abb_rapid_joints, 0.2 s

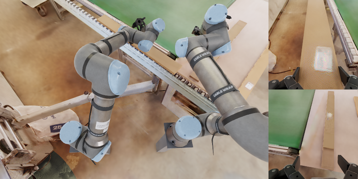R joints -80 -72 -115 -58 67 40, 488 -462 359, 46 -32 -83, -58 -82 0, 87. L joints -120 -125 -76 -56 130 -69, 671 -42 206, 48 46 -75, 69 -72 -1, 87. Camera -166 -24 962, 48 -1 -88, -4 -100 -1
T_ROB_R: MoveAbsJ [-80.1,-71.8,-114.7,-57.9,66.9,39.6], vmax, fine, tool0;
T_ROB_R: g_MoveTo 87.1;
T_ROB_L: MoveAbsJ [-120.1,-125.1,-76.1,-55.5,129.6,-69.3], vmax, fine, tool0;
T_ROB_L: g_MoveTo 86.9;

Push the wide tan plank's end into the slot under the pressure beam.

T_ROB_R: g_MoveTo 87.6;
T_ROB_L: MoveAbsJ [-120.1,-124.9,-76.2,-55.4,129.6,-69.4], vmax, fine, tool0;
T_ROB_L: g_MoveTo 47.6;
